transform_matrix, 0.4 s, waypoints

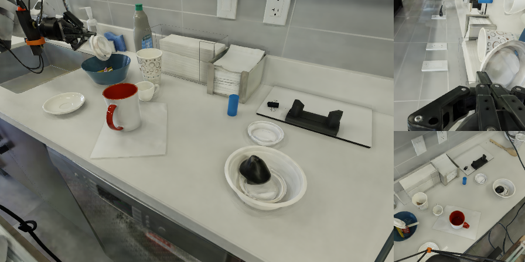R 587 305 165, 34 -94 -7, -3 7 -100, 2. Camera 84 -421 396, 66 41 -63, 52 -85 0
matrix: -0.938 -0.028 0.345 0.587 -0.346 0.069 -0.936 0.305 0.002 -0.997 -0.074 0.165; gripper: 0.002

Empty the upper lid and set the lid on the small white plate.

matrix: -0.936 -0.019 0.350 0.589 -0.351 0.058 -0.935 0.306 -0.003 -0.998 -0.061 0.163; gripper: 0.000
